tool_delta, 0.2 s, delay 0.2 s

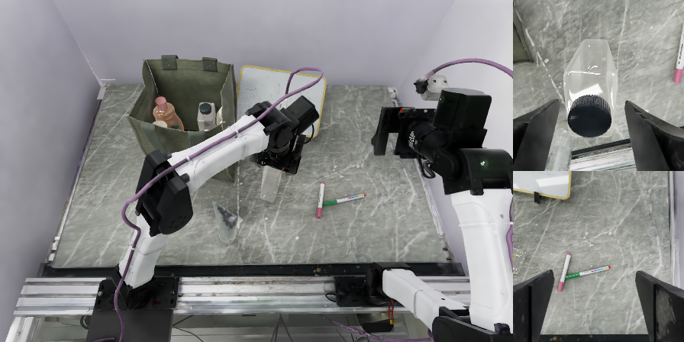R 330 533 410, -3 57 82, 100 0 3, 88. L 74 697 431, 11 92 37, 95 1 -31, 72. Camera 852, 3 86 51, 100 -4 0

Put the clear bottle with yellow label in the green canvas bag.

R500500500500500500499 L502501498499502501501
